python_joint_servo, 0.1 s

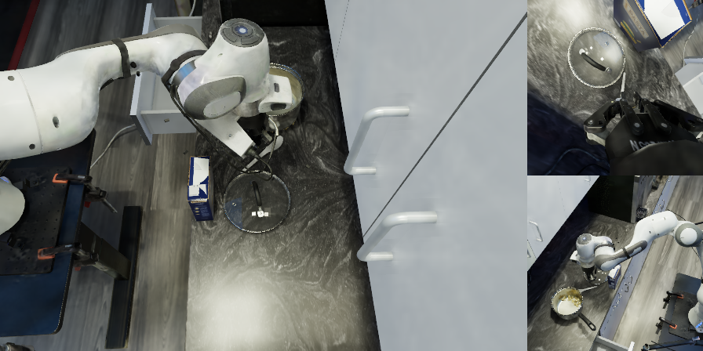R joints -42 46 60 -93 -42 114 -17, 675 62 107, 0 1 -100, -70 72 1, 26. Camera 675 -422 880, 3 45 -89, 100 -7 0
arm.servo_j([-0.725, 0.810, 1.043, -1.622, -0.737, 1.992, -0.296])
arm.gripper.move(0.026)

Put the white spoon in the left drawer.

arm.servo_j([-0.639, 0.893, 0.967, -1.572, -0.786, 2.049, -0.213])
